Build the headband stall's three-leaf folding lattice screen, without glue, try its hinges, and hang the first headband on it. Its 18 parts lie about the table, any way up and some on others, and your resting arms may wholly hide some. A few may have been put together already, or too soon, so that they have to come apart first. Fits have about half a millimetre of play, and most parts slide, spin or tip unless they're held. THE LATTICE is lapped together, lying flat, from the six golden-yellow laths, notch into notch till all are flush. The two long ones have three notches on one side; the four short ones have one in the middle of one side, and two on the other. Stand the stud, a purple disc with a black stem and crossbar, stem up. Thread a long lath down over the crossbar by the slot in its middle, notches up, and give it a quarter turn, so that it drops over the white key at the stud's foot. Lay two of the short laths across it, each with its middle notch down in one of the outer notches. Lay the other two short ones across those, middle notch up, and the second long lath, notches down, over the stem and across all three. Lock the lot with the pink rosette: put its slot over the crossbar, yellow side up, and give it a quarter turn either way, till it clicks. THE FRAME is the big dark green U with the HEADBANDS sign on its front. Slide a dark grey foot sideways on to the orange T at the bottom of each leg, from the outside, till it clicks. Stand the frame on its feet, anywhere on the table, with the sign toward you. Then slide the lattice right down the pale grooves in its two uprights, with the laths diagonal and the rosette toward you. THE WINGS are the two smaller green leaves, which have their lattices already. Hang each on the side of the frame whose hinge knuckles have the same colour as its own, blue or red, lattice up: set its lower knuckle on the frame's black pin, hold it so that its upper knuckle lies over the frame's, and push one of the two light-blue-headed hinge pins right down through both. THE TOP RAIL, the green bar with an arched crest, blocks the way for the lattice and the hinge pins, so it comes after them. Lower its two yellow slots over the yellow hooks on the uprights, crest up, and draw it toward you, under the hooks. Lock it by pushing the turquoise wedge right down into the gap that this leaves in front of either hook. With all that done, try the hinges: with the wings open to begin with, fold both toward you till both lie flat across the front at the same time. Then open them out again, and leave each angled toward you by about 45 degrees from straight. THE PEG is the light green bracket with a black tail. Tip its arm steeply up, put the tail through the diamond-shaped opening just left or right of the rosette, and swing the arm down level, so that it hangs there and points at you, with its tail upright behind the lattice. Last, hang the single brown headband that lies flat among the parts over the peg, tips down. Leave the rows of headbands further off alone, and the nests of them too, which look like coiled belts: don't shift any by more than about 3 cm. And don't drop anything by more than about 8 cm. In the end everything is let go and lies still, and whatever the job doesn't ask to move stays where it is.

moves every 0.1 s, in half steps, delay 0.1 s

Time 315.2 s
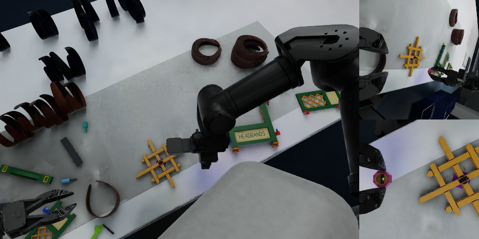C568 R521707292500600500497500600031e575590316 L417680255584541537549477416034e406616168

R471494498500518500490
R470494500500520500490
R468494499500520500490
R471494502502518501490
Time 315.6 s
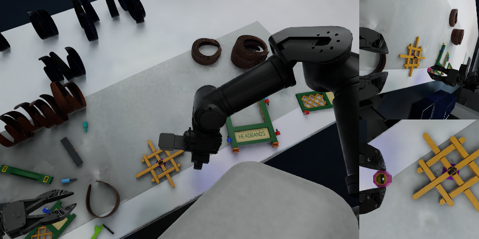C568 R515706292501600500511500599031e572590316 L417680255584541537549477416034e406616168

R472494500500518500490
R471494498500520500490
R468494501501522503490
R473494499499518502490
